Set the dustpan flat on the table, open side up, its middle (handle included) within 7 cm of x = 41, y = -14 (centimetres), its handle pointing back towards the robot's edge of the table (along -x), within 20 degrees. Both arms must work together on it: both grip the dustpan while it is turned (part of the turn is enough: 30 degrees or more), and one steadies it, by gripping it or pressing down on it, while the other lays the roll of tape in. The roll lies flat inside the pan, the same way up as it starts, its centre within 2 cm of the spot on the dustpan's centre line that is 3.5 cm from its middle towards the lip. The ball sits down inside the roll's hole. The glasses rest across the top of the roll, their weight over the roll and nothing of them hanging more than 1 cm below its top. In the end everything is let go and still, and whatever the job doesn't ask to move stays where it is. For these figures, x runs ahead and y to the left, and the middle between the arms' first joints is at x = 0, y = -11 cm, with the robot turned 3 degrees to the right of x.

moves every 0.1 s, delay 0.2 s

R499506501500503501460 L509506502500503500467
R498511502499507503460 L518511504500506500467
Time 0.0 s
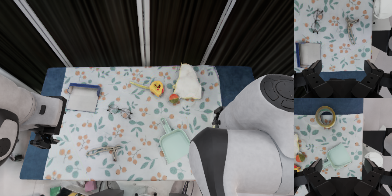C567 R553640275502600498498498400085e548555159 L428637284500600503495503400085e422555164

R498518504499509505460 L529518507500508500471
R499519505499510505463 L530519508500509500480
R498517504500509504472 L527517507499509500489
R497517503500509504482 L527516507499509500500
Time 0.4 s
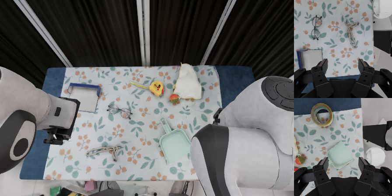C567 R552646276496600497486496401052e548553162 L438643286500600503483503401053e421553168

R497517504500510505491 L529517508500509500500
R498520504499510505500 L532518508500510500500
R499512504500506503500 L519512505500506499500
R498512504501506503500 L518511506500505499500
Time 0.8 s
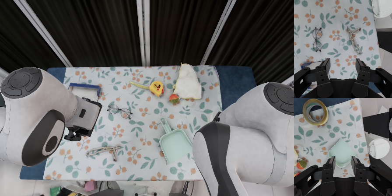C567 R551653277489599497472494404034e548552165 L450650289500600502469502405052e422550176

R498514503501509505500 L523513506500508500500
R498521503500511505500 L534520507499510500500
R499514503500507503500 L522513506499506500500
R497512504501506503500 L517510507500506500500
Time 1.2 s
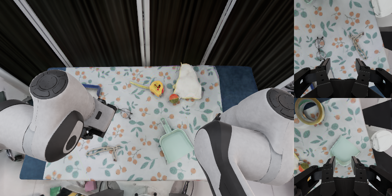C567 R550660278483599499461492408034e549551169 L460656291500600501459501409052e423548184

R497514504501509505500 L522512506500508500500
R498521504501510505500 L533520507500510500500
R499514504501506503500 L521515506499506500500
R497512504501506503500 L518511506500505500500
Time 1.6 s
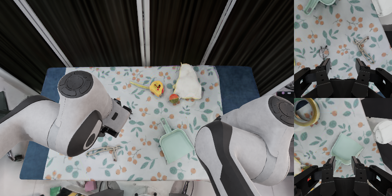C567 R550666279477597502451490414034e549549173 L469662293501600501448501414052e426547193

R496514503502509504500 L522512506500508500500
R497522504502510505500 L533520507500510500500
R498515503501506503500 L521514506499506500500
R498512504501506503500 L518510507500506500500
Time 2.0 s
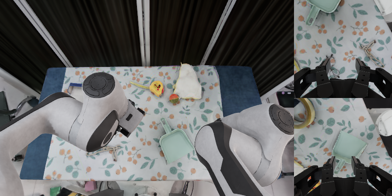C567 R549672281473596507441489420034e551548178 L479668295501600501439501421052e429547202

R498514505502509504500 L522511506500509500500
R497522504503511505500 L533520507500510500500
R498516503502506503500 L521516506500505500500
R498513504503506503500 L518511507500505501500
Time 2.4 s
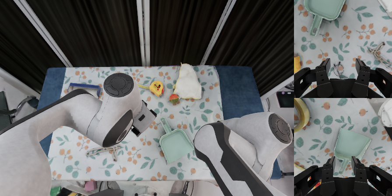C567 R548679282469594512432487428034e552547183 L489674298501600500430501428052e433548211

R498516505503509504500 L522512506500509501500
R498525504503510504500 L533519507499510500500
R498518503501506502500 L521515506499506500500
R498513506503505502500 L516512507500506500500
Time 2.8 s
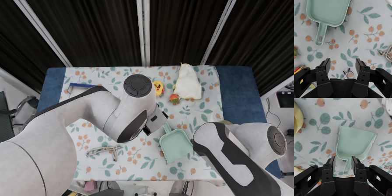C567 R547686283466592519425485436034e554547191 L499680300501600500423500437052e438550221

R499516505503507503500 L522513506501508501500
R499526503503509503500 L532521506500509500500
R499517504502505501500 L522516505500505500500
R499509505 L513512506500504500500
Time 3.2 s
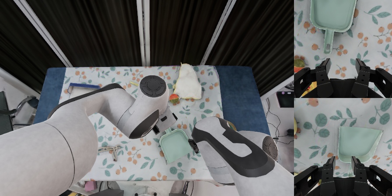C567 R546694284464590525419484443034e554547201 L508686302500600500416500446052e443554229

R500507502 L512511505500505501500
R500511500500501501500 L517516504500505500500
R500510502 L515515504500504500500
R500506502 L509509503500503500500
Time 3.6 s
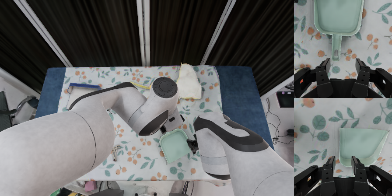C567 R546698284465590527418484444034e551548209 L514692304500600500413500451052e447558236

R500502501 L505504502
L503505501
L501507500
L501509501
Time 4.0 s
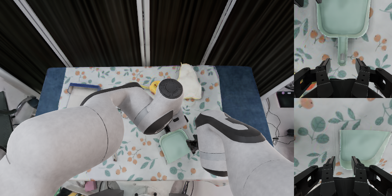C567 R546699285464589527418484444034e550548212 L516694305500600500411500454052e449561239

L502509501
L502508502500501500500
L502507501
L502505501
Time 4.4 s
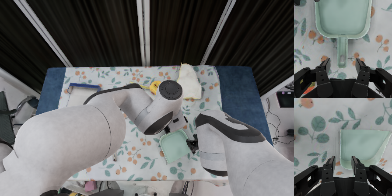C567 R546699285464589527418484444034e550548212 L516697305500600500411500454052e450562241

L501503501
hold
hold
hold
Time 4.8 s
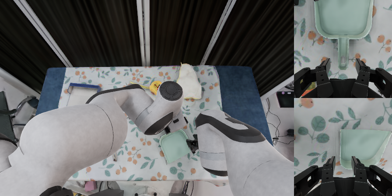C567 R546699285464589527418484444034e550549214 L517699305500600500411500454052e451563242

hold
R500508500 L500507501
R500515500 L499512502
R500514500 L499512502
R500510502 L499508502
R499506501 L499505502
R499509499 L499507501
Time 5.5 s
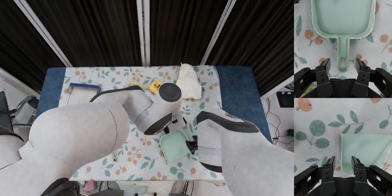C567 R546704285464589527418484444034e548551220 L516703306500600499411500454052e452565244

R500509500 L500508501
R500503502 L500504501
R499503501 L500503501
R499505500 L499504501
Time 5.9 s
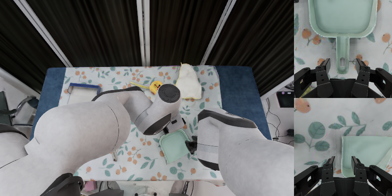C567 R546707285464589527418484444034e547552223 L516705306500600499411500454052e453566245

R499508499 L500506501
R500505500500501500466 L500504501500500500460
R500501501501501500466 L500501501500500500460
R500499500501500500470 L500500500500500500460
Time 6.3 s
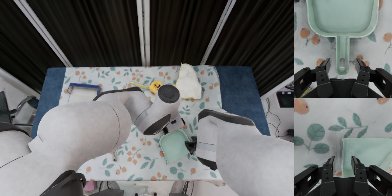C567 R546709285464589527418484445030e546553225 L516707307500600499411500454048e453567246

R500499500500500500480 L500500500500500500461
R500499499500500500490 L500500500500500500471
L500500500500500500477
L500500500500500500477
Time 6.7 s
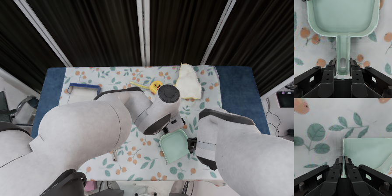C567 R546709285464589527418484445004e546553226 L516707307500600499411500454023e453567246

L500500500500500500477
hold
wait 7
R499493500 L500493500
R499485500 L500485500
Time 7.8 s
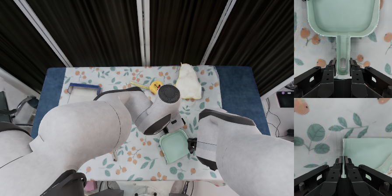C567 R546709285464589528418484445004e547552224 L516707307500600499411500455023e453566246

R502481504500495500496 L499481498500494500490
R505483506500489500496 L498483495500489500490
R507491510499485501496 L498491493501485500490
R507495512499482501496 L498494492501483500490
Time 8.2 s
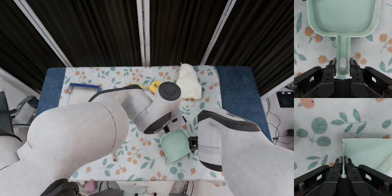C567 R547702287463589526423486438004e549550219 L515700306500600500415499447023e451564242

R505497514499481501496 L497497493500482500490
R504498515498482501496 L498498494500482499490
R502500515499482500496 L498499493501482500490
R501501515499482501496 L498499493501481500490
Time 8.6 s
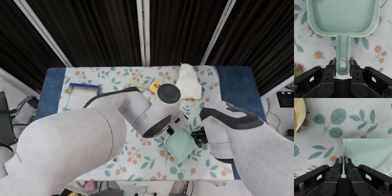C567 R549700292457589515442486420004e551551221 L514698303499600499432499427023e451561239

R499502515499482501496 L498500493501482500490
R498501516498481501496 L499500494501482499490
R496501515498481500496 L499500494501482499490
R494502514498482500496 L498499494501482500490
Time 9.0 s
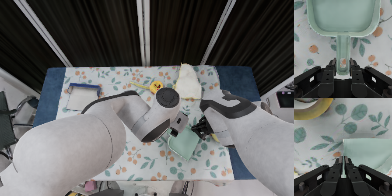C567 R549700299455589503466486407004e550554228 L512698299499600500455499411023e451560236

R492502514499482501496 L499499494501482500490
R491502514499481501496 L499499494501482499490
R489502513498481501496 L499499494500482499490
R488502512498481500496 L499499494501482499490
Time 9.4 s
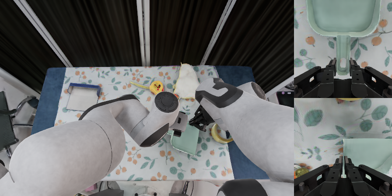C567 R547700306455589491492486401004e548557235 L511698296498600500480499402023e451559233

R486502512498482500536 L499499495501482500490
R486502511498482500536 L499499495501482500490
R484498510498482500533 L499499495500482499490
R486495512499482500524 L498498493500482499490
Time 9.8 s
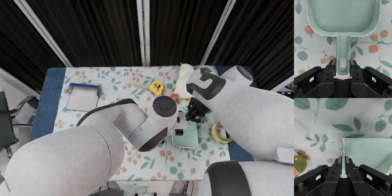C567 R541700311459589478520485403016e546561240 L510699293498600499508500400023e451557231

R485486512499482499515 L496499490500482500490
R484479511499482499506 L497499490501482500490
R489478508500484499500 L498499491500482500490
R495480504500486500500 L497499492500482500490
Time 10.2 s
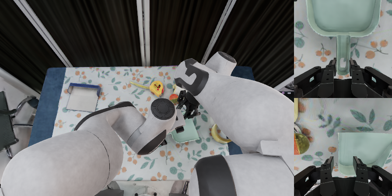C567 R533694315467588467546485413040e543562242 L509698290499600499535500406023e451557229

R517490495500488501500 L497499493500484500490
R531496491501489502500 L497499492500486500490
R534499490501492502500 L498499493500489500490
R531500490501493502500 L498499495500489500490
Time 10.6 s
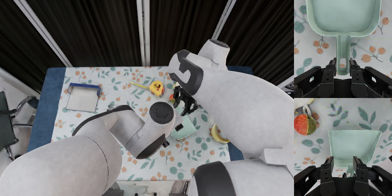C567 R537688314471588463563488423040e544561241 L508699287499600499557500418023e450556228

R529501491501493502500 L498499495500488500490
R531503490501495502500 L498499493500489500490
R534503489501495502500 L498499493500488500490
R533502490501494502500 L498499493500487500490
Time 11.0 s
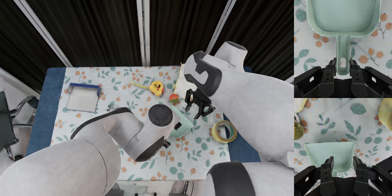C567 R550687309471588462570492429040e548560239 L507699285498600498570500429023e450555226

R531502490501495501500 L498499494500489500490
R532504490500495502500 L498499494500489499490
R532505489500494502500 L498499494500487499490
R532505491500495502500 L497499494500488500490
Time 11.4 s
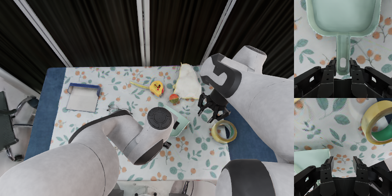C567 R562688305471587461576496435040e552560239 L506698283499600498582500443023e450554225

R533509492501495502500 L498499493500487500490
R531512492500494502500 L498499492500485500490
R522512494499496501500 L498500494500490500490
R511514499 L498500494500489500490
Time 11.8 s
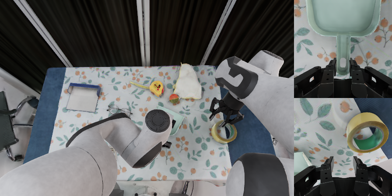C567 R575690301470586460581501442040e555561240 L505698281499600498592500461023e449554224

R503517502 L498501493500483500490
R502514502 L497503491500482500490
R503508501 L497504491500484500490
R502500502 L498506493500487499490
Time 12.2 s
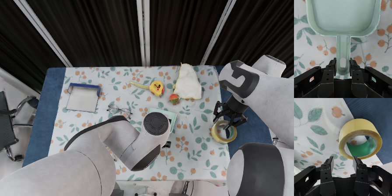C567 R578696300471586458582500443040e557563243 L504699278499600497598500482023e449553223

R502500502 L498507495500489499490
R502502500 L499510497500494500490
R502502501 L500510498499498500490
L501508500
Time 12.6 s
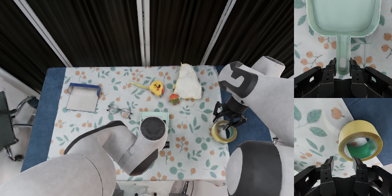C567 R578696300471586458582500443040e557563243 L503702276500600497600500498023e450554223

L501506499500499500490
L501506499
L501507499
L501506500
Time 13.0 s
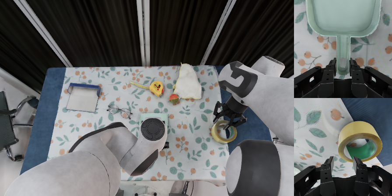C567 R578696300471586458582500443040e557563244 L503705276500600497600500499023e452555225

L501503500
hold
hold
hold
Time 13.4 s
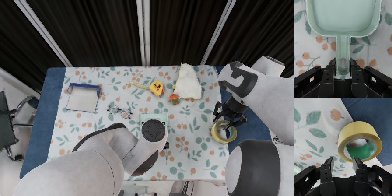C567 R578696300471586458582500443040e557564244 L503707276500600497600500499023e453556225

R499507501
R499514502
R499518504
R499517505
R499511504
R499509503
